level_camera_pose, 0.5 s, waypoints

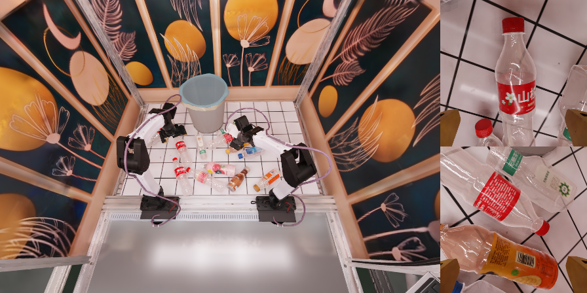R 80 833 561, -19 83 53, 51 -38 77, 90. L -285 832 563, 0 99 15, 92 -6 38, 91. Camera 954, -2 86 51, 100 3 0
R520708390481583553551462577090 L429708391500599515592494538091

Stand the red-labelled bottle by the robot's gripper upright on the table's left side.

R502708386501596526487474596082 L432707389501600499591500542091
